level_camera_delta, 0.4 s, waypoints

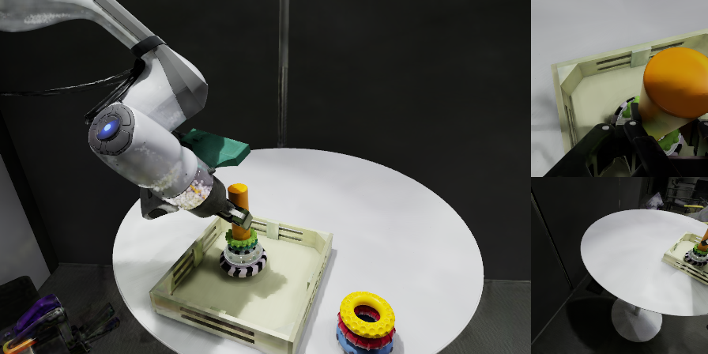R -55 419 579, 40 77 50, 79 -1 -62, 39. Camera 548, 0 48 88, 100 0 0

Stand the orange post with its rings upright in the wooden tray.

R500500500500500500526
